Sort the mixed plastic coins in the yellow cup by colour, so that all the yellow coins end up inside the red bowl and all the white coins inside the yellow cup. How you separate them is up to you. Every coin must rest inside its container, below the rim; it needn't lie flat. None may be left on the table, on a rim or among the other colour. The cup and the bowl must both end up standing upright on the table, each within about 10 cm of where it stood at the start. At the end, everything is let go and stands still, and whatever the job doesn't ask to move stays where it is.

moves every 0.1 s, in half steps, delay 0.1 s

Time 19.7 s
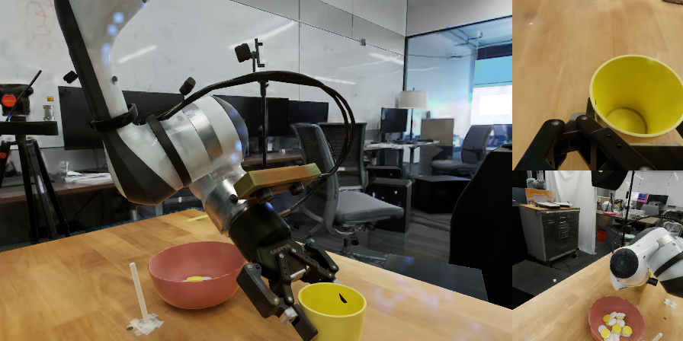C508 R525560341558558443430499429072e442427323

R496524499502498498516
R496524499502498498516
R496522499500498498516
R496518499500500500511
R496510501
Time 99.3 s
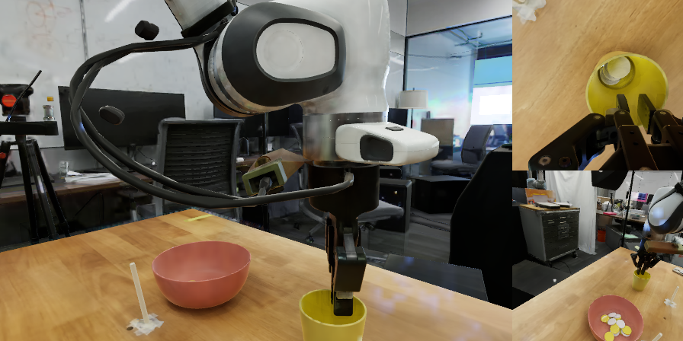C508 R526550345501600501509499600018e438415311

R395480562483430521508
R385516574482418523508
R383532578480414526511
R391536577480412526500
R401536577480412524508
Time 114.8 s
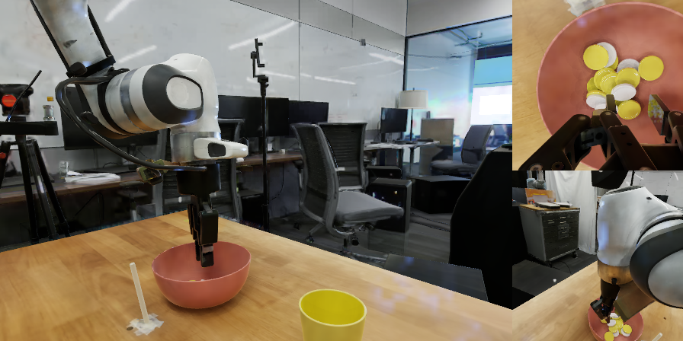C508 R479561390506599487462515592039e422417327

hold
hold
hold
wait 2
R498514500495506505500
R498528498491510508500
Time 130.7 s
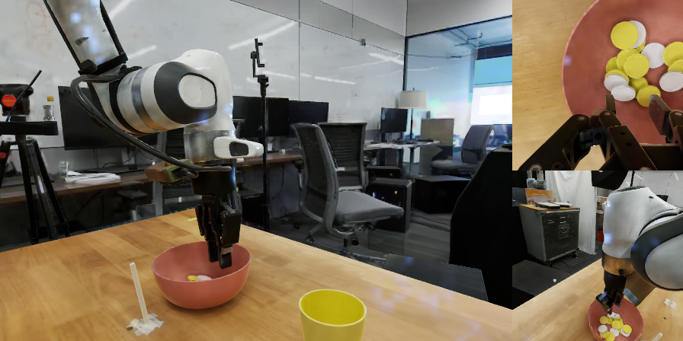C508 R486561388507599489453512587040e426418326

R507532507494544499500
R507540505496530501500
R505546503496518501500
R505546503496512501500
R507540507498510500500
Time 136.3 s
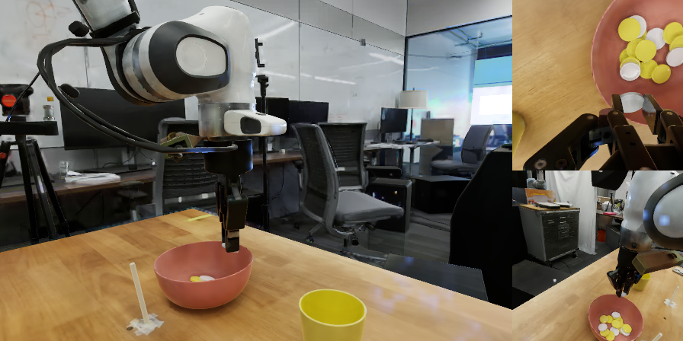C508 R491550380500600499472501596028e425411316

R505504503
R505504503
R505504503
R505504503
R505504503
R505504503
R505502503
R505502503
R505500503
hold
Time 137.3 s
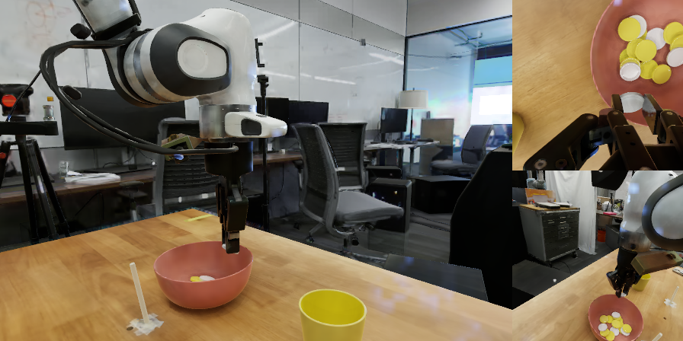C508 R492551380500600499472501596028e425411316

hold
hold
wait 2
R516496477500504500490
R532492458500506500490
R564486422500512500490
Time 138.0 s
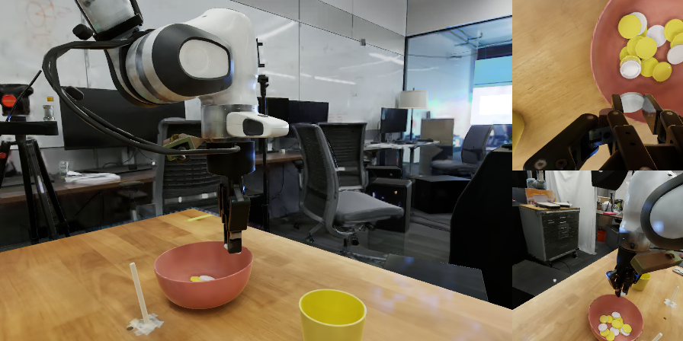C508 R494551379500600499473501596028e426411315

R587480392500516500490
R606474367502520500490
R614468355502520500490
R605476365502516500490
R595488379502510502490
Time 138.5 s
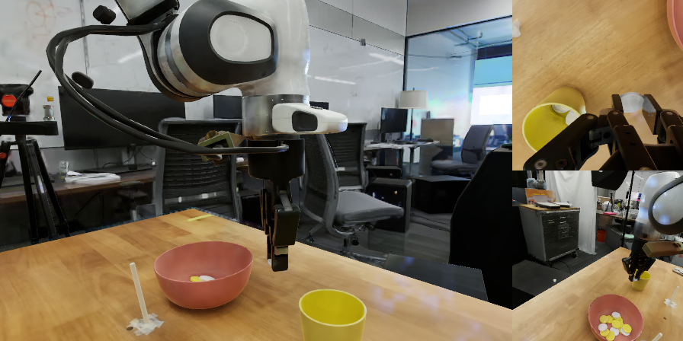C508 R514548355501600498487502599028e431411311

R568500412
R551510439
R528512471
R513512492
R505508503
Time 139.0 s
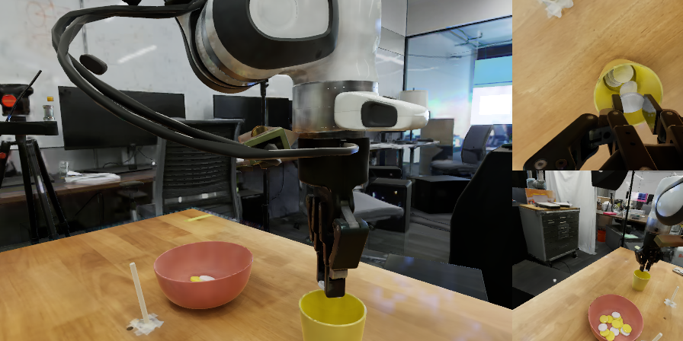C508 R524549342500600499491501600028e435412307

R501504504
R501500504
hold
hold
hold
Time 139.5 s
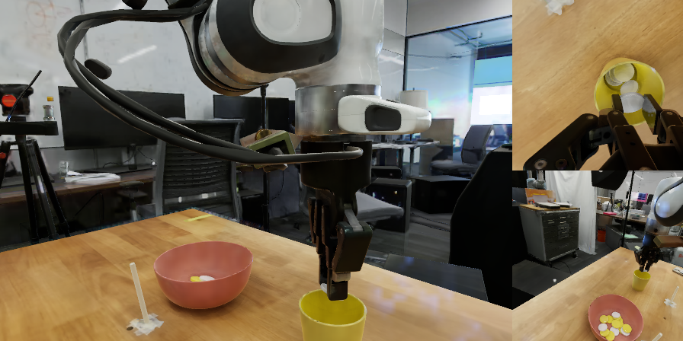C508 R524549343501600499489501599028e436412307

hold
hold
hold
hold
hold
hold
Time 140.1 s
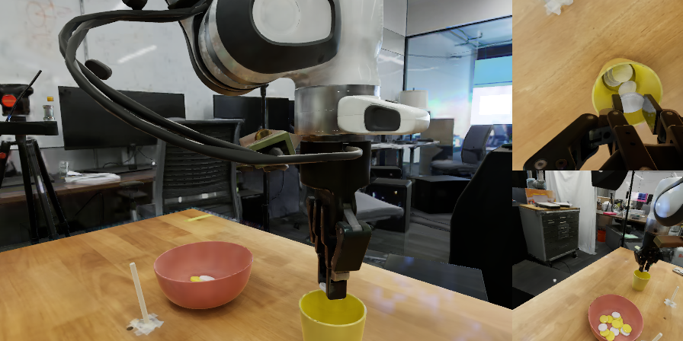C508 R524549343500600499489501599028e436413307

hold
R501516504
R503532506
R503554506
R505572503
R509570503
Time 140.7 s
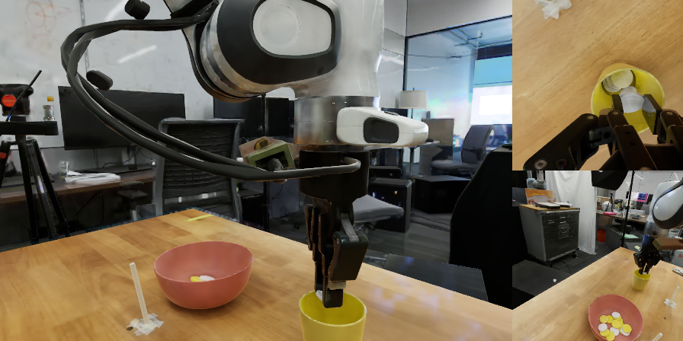C508 R523554343498600499489501599028e438414308

R512562502501500494490
R514540502501500494490
R515520504501500494490
R515506504501500494514
R513500504503500491506
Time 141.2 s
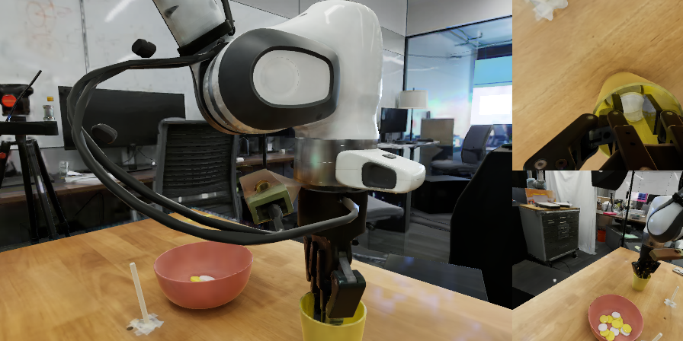C508 R523562343498600498489501599028e442418311

R511498504501500494506
R511500502501500494500
R506502501
hold
hold
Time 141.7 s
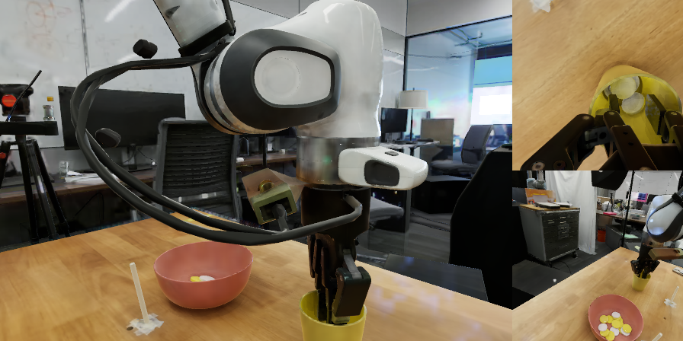C508 R525561343500600499489501599034e442418311

R498502498
R496500499
R496500499
R487476494
R478454491
R476408500500502498500
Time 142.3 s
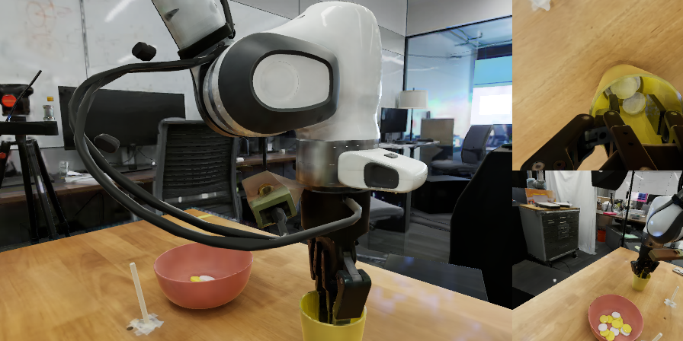C508 R524560344501600500489500599034e439416310

R473368507
R439400545494508487500
R404448579488514480500
R373506604486518474500
R366544620485520470500
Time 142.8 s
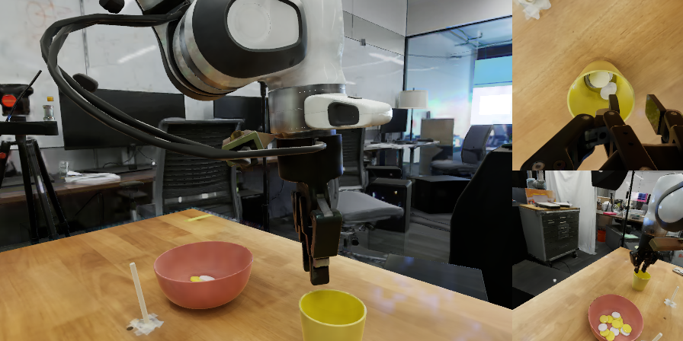C508 R516548355510599497493504600034e430411311

R374558618485520468505
R391558613486522466505
R417552599487520468500
R438546587489518469500
R468532564490516475500
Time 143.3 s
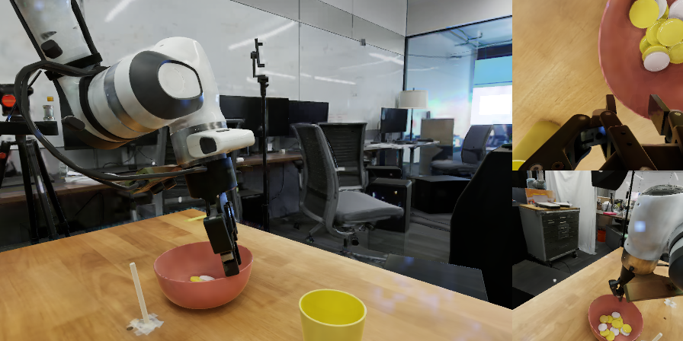C508 R489559378525596488504511599039e417414326

R492520548492512479500
R514508524493508483500
R526498508494506487500
R528494499494504491500
R526490496495504493500
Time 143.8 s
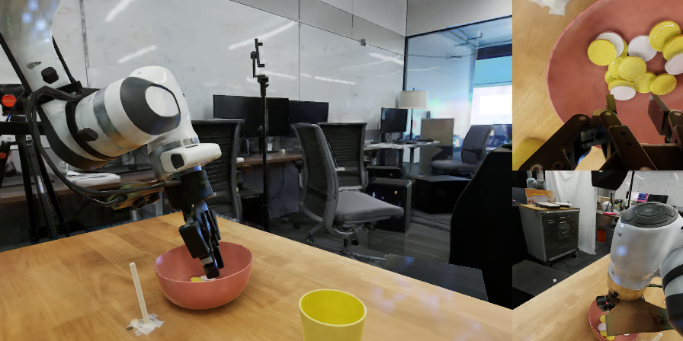C508 R485563384531594486509512599039e410418334

R522490496495504495500
R520492497495504495500
R514494498495502495500
R508496497
hold
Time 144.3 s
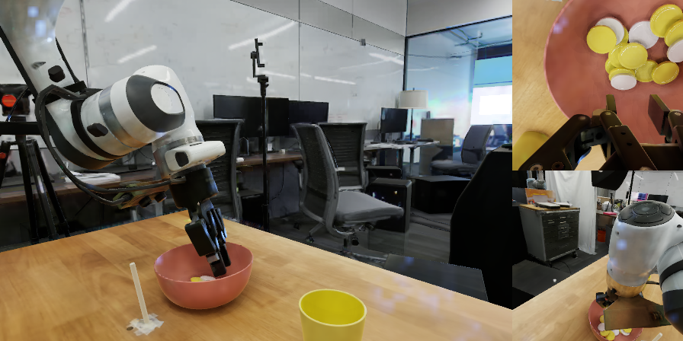C508 R488562384534593484510513599039e410419334

hold
hold
hold
hold
hold
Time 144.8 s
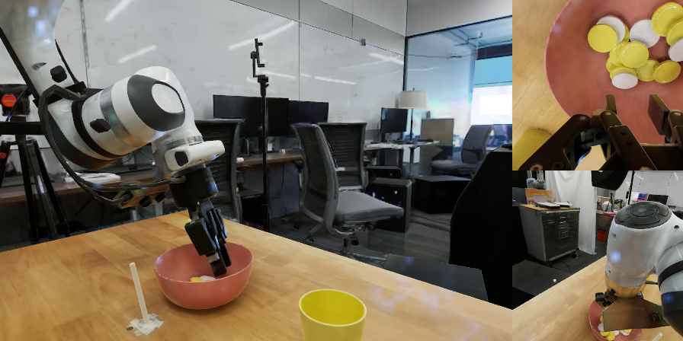C508 R488562384534592483511514598039e410419335

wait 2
R503514495501512506500
R505526493502524510500
R506528497504522512500
R506534501504524513500
R503536504504524513500
R501534504504526513500
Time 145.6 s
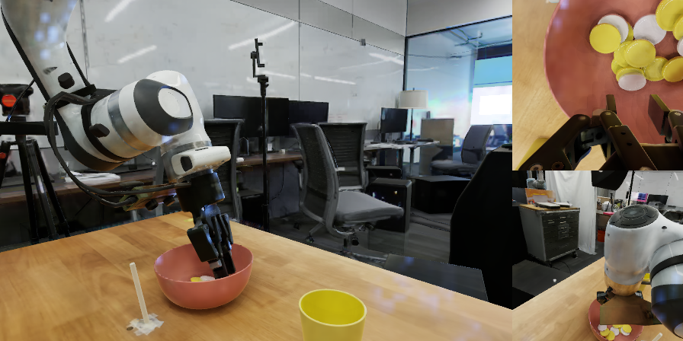C508 R490565381528594479522515596039e412421336

R499530508504520512500
R499526508506514509500
R497526509505510507500
R497526507505506505500
R497528505505506505500
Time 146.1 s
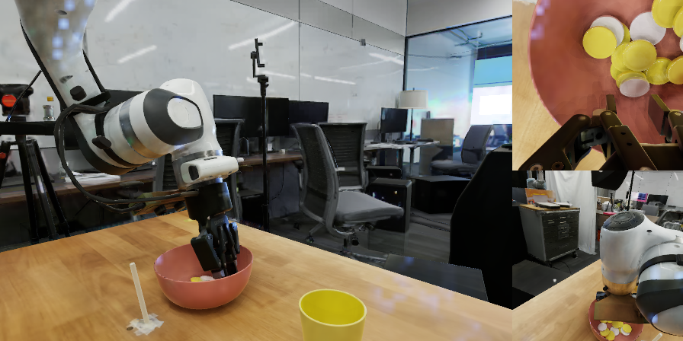C508 R491569380524594477529516595039e415424337

R497522507505504505500
R496518511505504505500
R498514511507504505500
R498512511507504505500
R495510509507504505500
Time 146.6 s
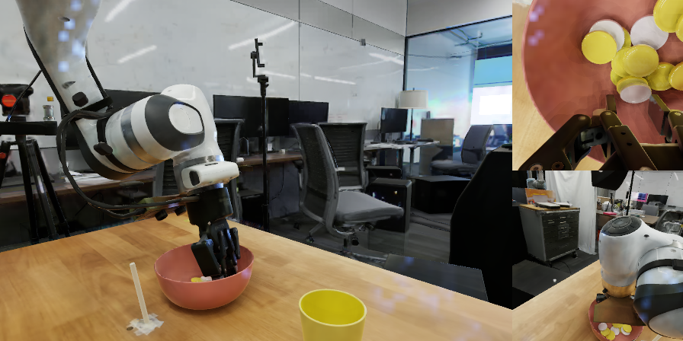C508 R491571380523594477529516594039e416425338

R495510509507504505500
R497508509505502503500
R499506508
R501502506
R501502506
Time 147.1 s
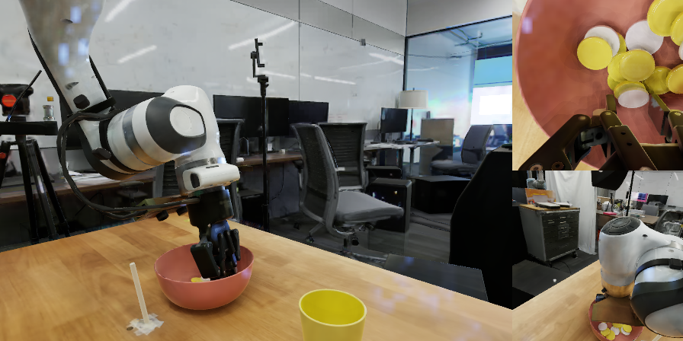C508 R490572381521595478531515594039e417425338

hold
hold
hold
hold
hold
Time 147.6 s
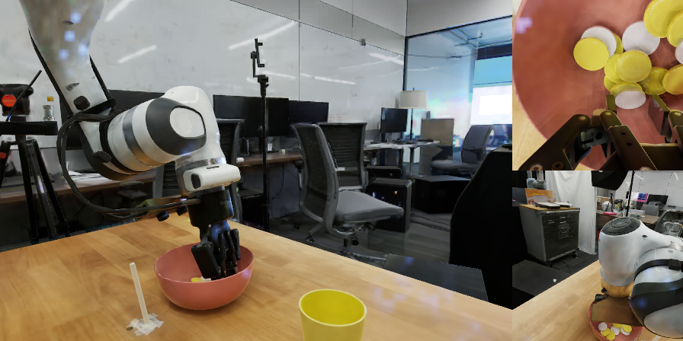C508 R490572382521595479530514594039e417426338

R500498498
R500496498
R500496500
R500496500
R500496498500500500461
R500496498500500500461
R500496498500500500463
R498496498500500500472
R496474501500500500472
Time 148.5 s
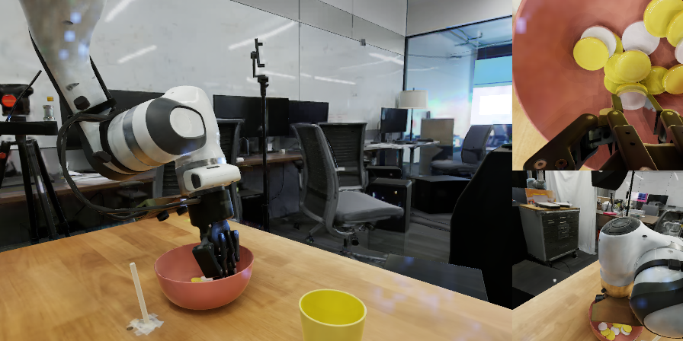C508 R490572382521595479530514594028e417425338

R492452503500500500472
R493426497510498511490
R493408485518498521490
R495400468523498531490
R492398455526498536490
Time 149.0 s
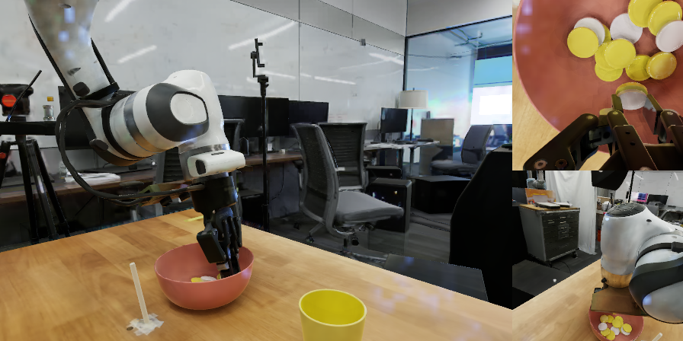C508 R492562383515598489528507596028e419419330

R489410455524498533490
R480424463519498527490
R471452474511498518490
R465474486504498513490
R464490490500498510490
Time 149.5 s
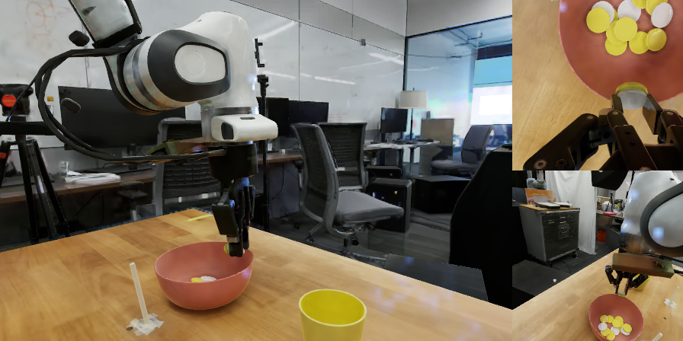C508 R494551379504600500527499596028e423412319

R468498491497500509490
R474498490497500507490
R478496489
R484494490
R488492492
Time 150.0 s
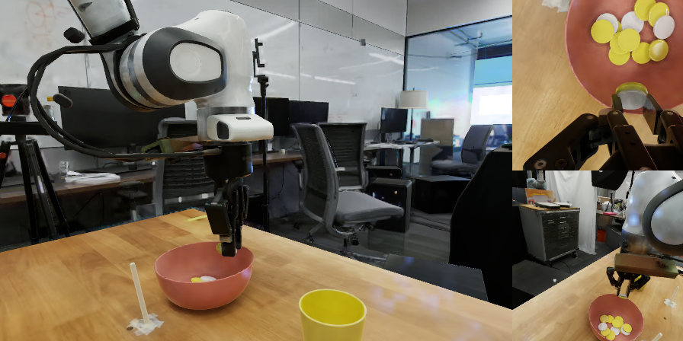C508 R491551378501600499526501596028e423411318

R493492495
R498496498
hold
hold
hold
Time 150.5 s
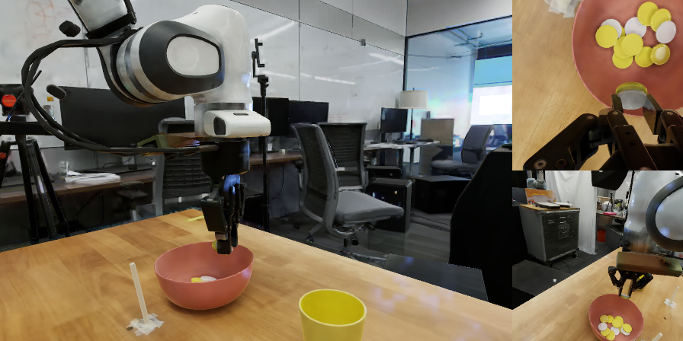C508 R490550378500600499526501596028e422410317

hold
hold
hold
hold
hold
